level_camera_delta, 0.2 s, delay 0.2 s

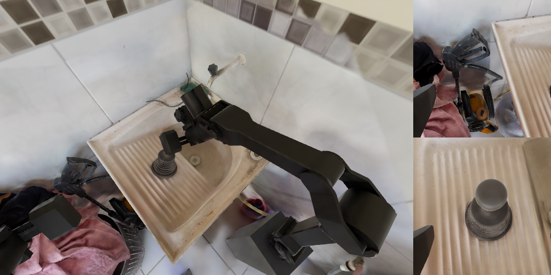R -84 476 285, -58 77 25, 74 38 56, 86. L -332 350 42, -42 64 65, 84 -1 54, 86. Camera 637, 0 85 53, 100 0 0

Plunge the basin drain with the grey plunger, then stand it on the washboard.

R504496497500500500500 L500500500
